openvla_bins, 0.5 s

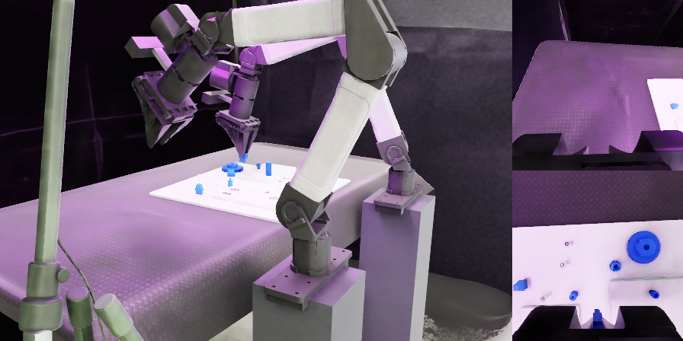R -33 -47 1340, -25 89 38, 57 -19 80, 10. L -182 -55 935, -63 54 56, 53 -23 82, 28. Camera 382, 0 -97 -25

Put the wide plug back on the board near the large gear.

137 115 174 131 129 127 0 128 128 128 128 128 128 94
